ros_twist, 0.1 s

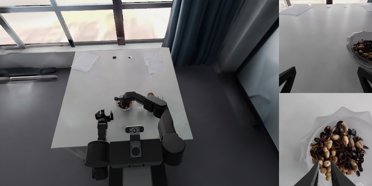R 522 89 79, 11 25 -96, 99 -14 7, 19. L 433 254 126, 94 0 -34, -1 -100 -3, 99. Camera -176 -9 1321, 55 -3 -83, -6 -100 0

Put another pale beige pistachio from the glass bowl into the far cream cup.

right_twist: {linear: {x: 0.004, y: 0.008, z: -0.027}, angular: {x: 0.00, y: 0.00, z: 0.00}}
right_gripper: {position: 0.019}
left_twist: {linear: {x: 0.000, y: 0.000, z: 0.000}, angular: {x: 0.00, y: 0.00, z: 0.00}}
left_gripper: {position: 0.099}
